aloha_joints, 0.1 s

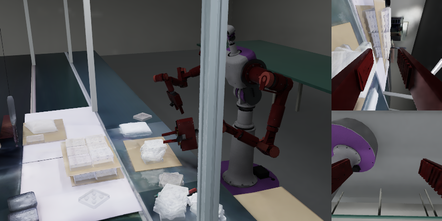R joints 157 -39 -125 -107 85 128 46, 321 -402 7, -38 1 -92, 1 -100 -2, 92. L joints 50 83 -81 -104 -21 41 -81, 719 361 162, 93 -31 -18, 17 -7 98, 32. Base. Camera 1266 1865 900, -32 -88 -34, -94 34 0
[0.874, 1.448, -1.419, -1.819, -0.363, 0.711, -1.405, 0.35, 2.741, -0.681, -2.177, -1.863, 1.488, 2.238, 0.805, 1.00, 0.000, 0.000, 0.000]

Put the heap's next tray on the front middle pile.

[1.023, 1.465, -1.427, -1.912, -0.362, 0.611, -1.354, 0.35, 2.741, -0.681, -2.177, -1.863, 1.488, 2.238, 0.805, 1.00, 0.000, 0.000, 0.000]
